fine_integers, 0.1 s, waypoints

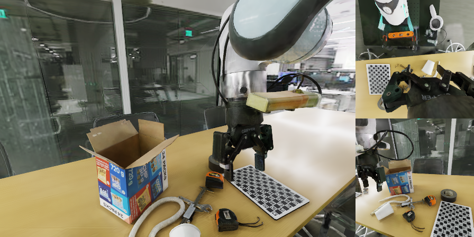R 298 169 296, -20 3 -98, -3 100 4, 88. Camera 58 430 526, 88 -38 -29, -40 -92 -2
29848,16874,29636,472,-29397,-510,8780

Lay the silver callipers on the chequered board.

37027,15409,24115,-2245,-29530,-263,4798
